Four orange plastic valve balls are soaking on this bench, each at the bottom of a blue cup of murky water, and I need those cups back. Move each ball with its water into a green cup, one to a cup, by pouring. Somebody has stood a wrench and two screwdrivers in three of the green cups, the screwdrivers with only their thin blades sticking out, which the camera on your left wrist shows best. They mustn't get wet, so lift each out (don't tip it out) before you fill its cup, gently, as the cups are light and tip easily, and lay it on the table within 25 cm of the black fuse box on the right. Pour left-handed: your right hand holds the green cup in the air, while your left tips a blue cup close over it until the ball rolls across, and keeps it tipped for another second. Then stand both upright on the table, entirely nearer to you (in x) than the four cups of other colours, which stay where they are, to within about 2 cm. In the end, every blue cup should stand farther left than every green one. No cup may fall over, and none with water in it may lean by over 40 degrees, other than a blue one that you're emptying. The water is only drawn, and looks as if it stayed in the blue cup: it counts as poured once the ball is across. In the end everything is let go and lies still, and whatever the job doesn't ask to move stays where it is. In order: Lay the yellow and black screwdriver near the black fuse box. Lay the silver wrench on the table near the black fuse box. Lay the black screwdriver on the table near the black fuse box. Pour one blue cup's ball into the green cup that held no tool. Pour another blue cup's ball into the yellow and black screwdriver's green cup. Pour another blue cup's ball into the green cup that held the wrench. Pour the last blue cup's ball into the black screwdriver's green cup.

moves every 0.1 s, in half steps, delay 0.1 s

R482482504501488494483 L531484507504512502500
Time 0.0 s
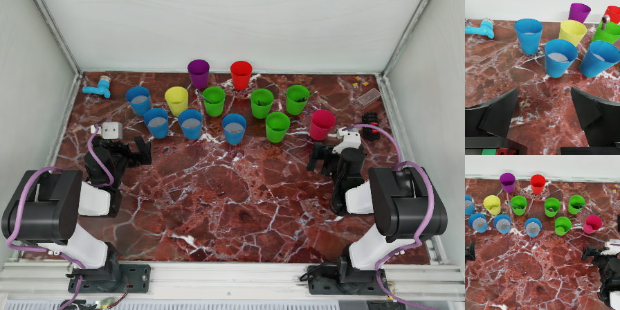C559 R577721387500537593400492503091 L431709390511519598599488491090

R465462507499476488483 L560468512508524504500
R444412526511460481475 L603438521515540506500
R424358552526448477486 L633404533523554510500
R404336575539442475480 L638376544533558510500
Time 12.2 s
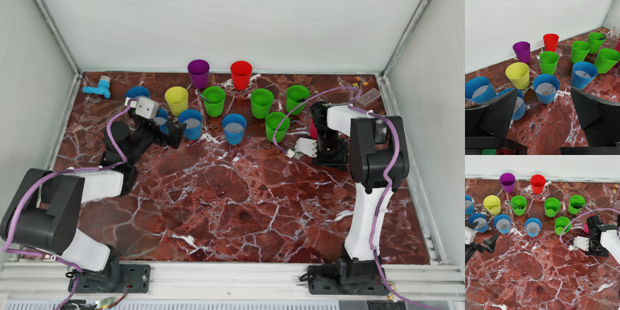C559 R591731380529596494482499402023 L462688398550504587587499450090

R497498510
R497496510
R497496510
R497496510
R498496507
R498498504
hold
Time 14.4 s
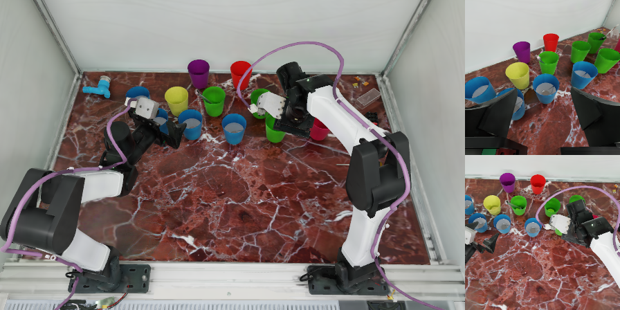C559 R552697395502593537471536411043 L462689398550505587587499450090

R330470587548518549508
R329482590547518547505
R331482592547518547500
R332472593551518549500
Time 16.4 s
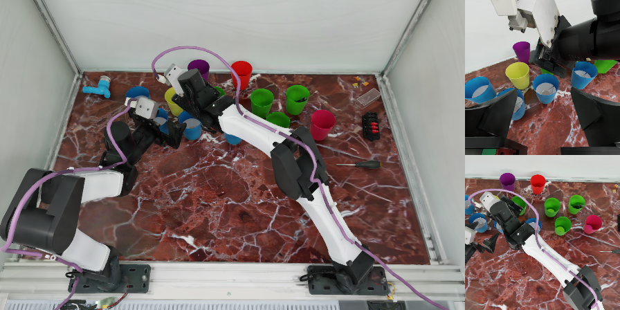C559 R478698425470549582434551445051 L462689398550505587587499450090

R500484503
R503492500
R502496499
R502496499
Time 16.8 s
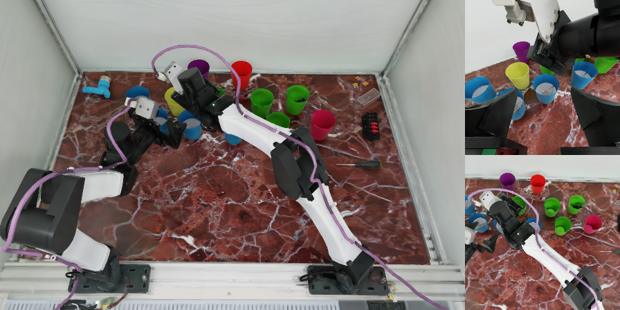C559 R477697426470547583433551447051 L462689398550505587587499450090

R500496497
R502496499
R500496497
R502496499
R500496497
R502496499
hold
R500498497
R497504510
R493512521501500502500
R487522535502502503500
R483550544501502502500
R486584547
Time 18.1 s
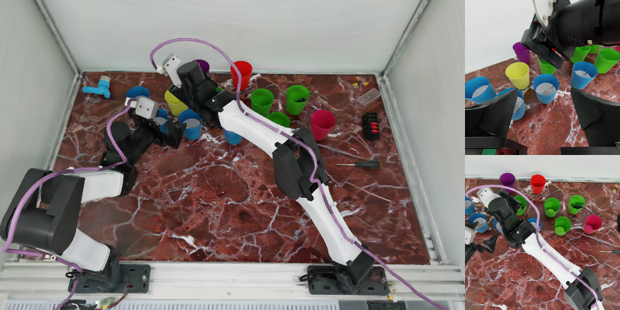C559 R475689428468541585430551449051 L462689398550505587587499450090

R493610543492502493500
R497608532492502493500
R498590524492502493500
R497568515495500497500
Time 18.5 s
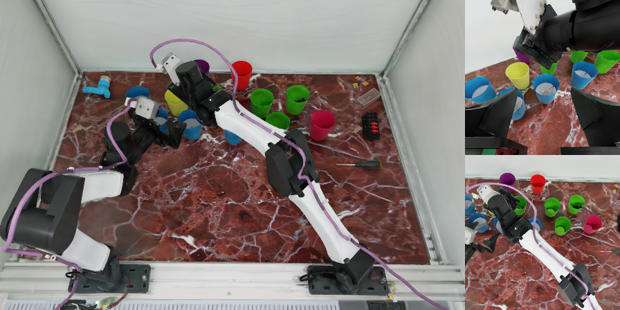C559 R474695434469541586429551451051 L462689398550505587587499450090

R495554514
R501558507494500495500
R501558507494500495500
R501558507494500495460
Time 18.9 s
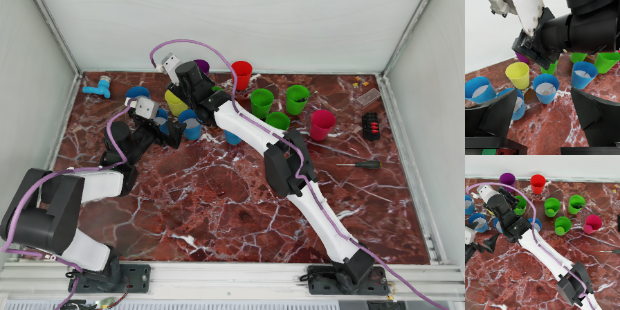C559 R473695435469540586429551451051 L462689398550505587587499450090

R502564506492500493460
R502564506492500493461
R502548503494500495487
R507540499494500495495
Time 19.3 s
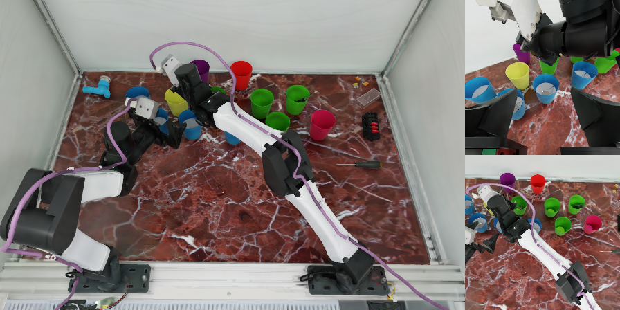C559 R472699436469540586429550451003 L462689398550505587587499450090

R509528498494500495500
R509512498
R502502496
R497490492501498502500
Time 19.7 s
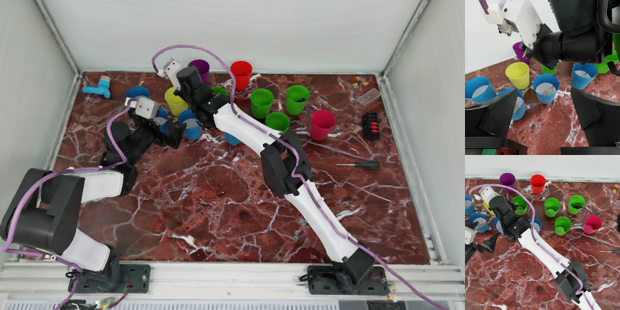C559 R474703436470543585430551450000 L462689398550505587587499450090

R493480491
R492458486505498503500
R487424487509496508500
R486394483514496512500
